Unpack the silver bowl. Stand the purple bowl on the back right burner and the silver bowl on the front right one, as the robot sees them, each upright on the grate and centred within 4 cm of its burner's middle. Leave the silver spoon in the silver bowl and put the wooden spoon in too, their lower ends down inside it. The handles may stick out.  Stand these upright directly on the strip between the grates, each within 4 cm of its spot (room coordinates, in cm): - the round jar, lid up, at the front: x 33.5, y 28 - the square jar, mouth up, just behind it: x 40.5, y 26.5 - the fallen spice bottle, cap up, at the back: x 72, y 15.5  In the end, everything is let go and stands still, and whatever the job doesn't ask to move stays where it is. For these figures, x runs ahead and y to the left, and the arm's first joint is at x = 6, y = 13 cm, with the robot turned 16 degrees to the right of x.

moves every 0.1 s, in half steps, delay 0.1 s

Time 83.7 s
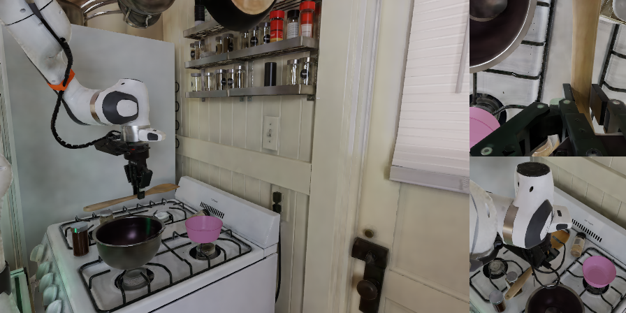C511 R425573460501600502428500570021e378447367

R498492496
R499492498
R501494502
R501496502
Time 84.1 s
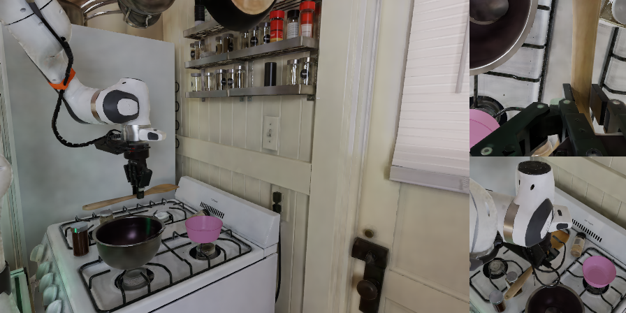C511 R425572460500600500428500570021e378447367

hold
hold
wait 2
R502498486496496500490
R503494474492490502490
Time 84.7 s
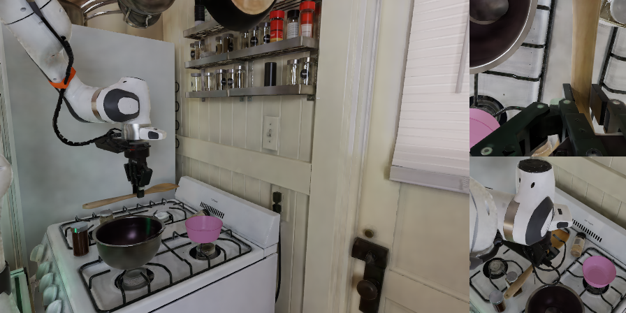C511 R425572460499600500428500569021e378447367

R509484445484478503490
R515474420477468507490
R520466399470460508490
R523460387468456507490
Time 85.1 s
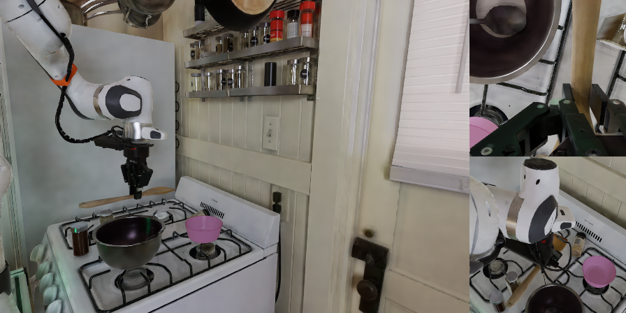C511 R425570450495599488419503559021e378447364

R525460381466452507490
R524460380465450506490
R525462381465450506490
R525462381465450506490
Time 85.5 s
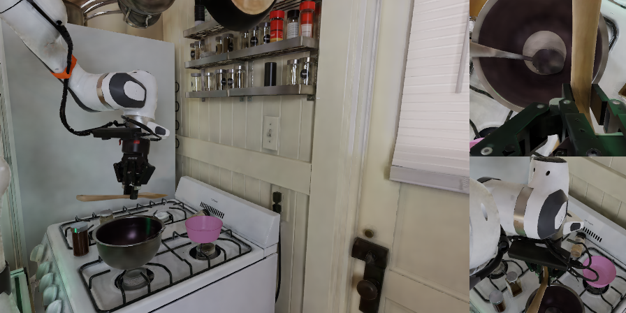C511 R427564432494595469407506537021e376447360

R527462381466450507490
R527462381466450507490
R527478385468452507490
R523496391469454506490
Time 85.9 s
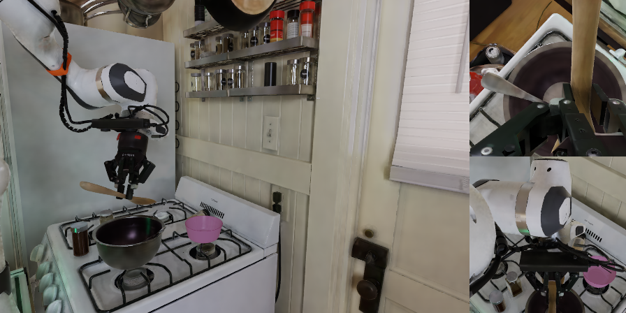C511 R430558415497587451401503512021e374448356

R520536413475462503490
R515568430480468501490
R513588458488478499490
R514600482494486496490
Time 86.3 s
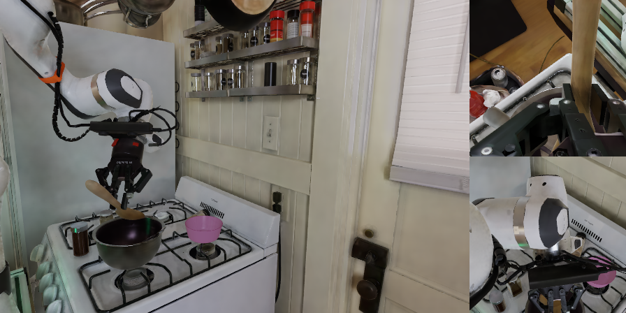C511 R431563403502581441400500496021e374448356

R514592498498490496490
R516580506500494496490
R517562507501496493490
R517550507503498492490
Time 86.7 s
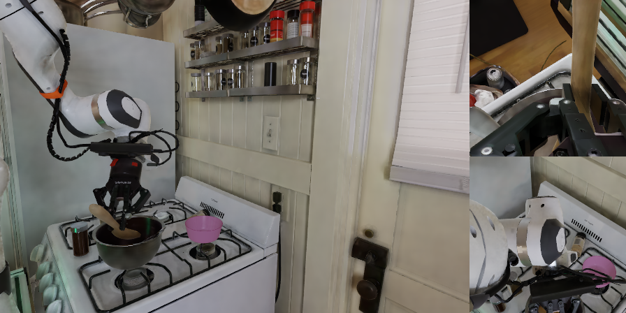C511 R430574402503579439400497492021e378447362

R517538507502500490490
R514532506504500489490
R514526506504500489490
R514520506504500489490
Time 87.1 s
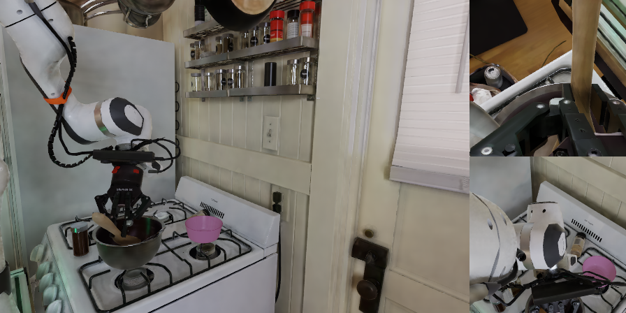C511 R431577402502579439400497492021e379447365

R513518505504500489490
R513516505504500489490
R513516505504500489490
R513516505504500489490
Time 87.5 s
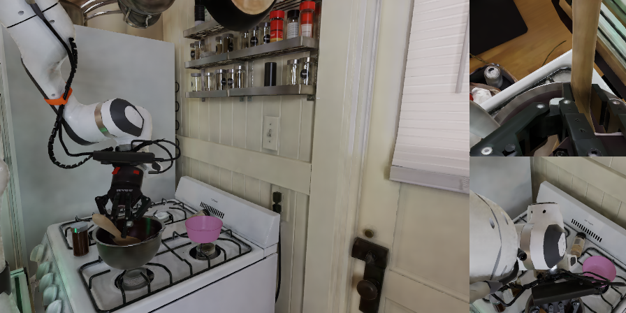C511 R431578403503579439400498492021e380447365

R510514502503500492490
R505510502
R503504501
hold
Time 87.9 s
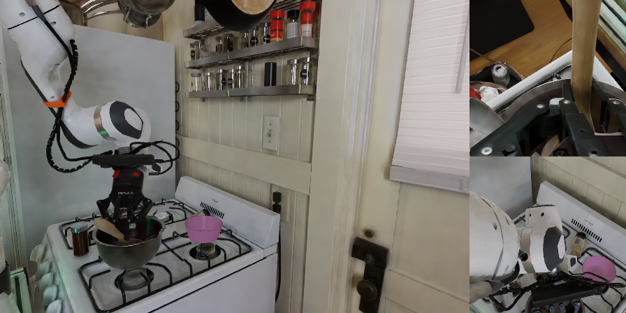C511 R432580403506580440400502492021e380447366

hold
hold
R500498500500500500515
R500498500500500500515
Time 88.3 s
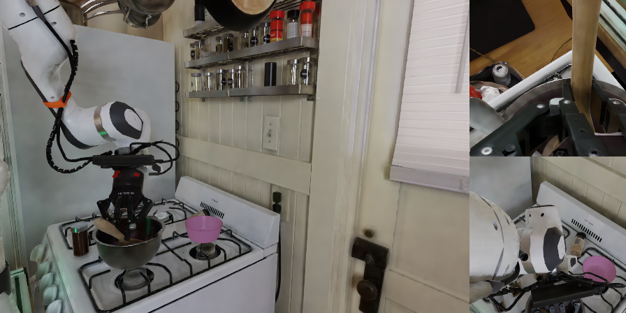C511 R433580403506580440400502492021e380447366

R498498501500500500515
R498498501500500500508
R499490507
R497482512
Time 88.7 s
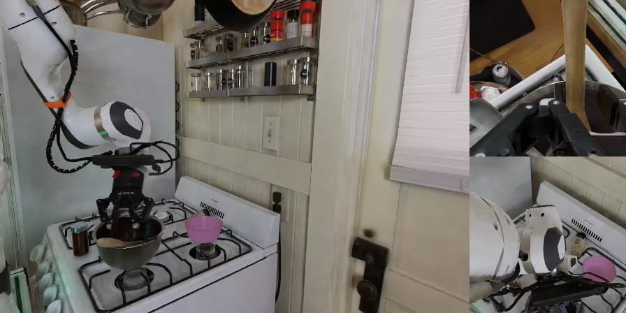C511 R433580403506580440400502492036e380447366

R496458529
R494434543
R490406554
R484388559
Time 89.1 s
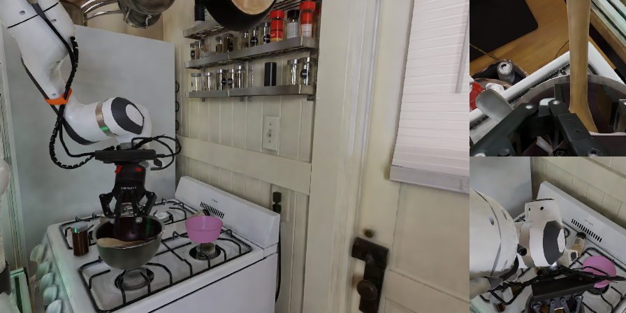C511 R434574407508580441400504492036e379447365

R493402574505506502500
R503424585510510502500
R522464605518516500500
R536496620521522497500
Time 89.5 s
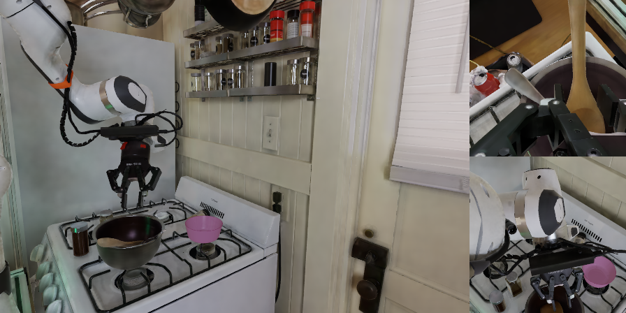C511 R436562419509584446400507496036e379447365

R547524635522526496500
R557542646524528495500
R559552651525528497500
R561554655527528496500
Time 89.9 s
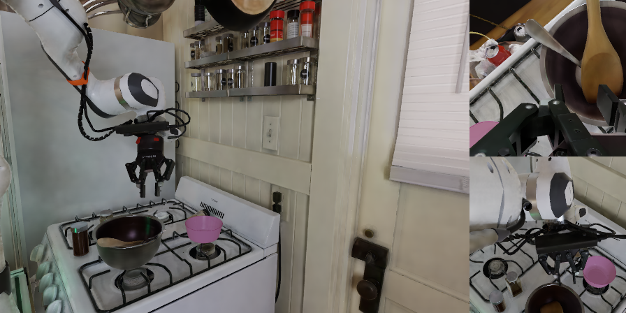C511 R444564438508590458401513508036e384448374

R560552658527528496500
R561550659526528494500
R559548660524526495500
R558550663524524495500
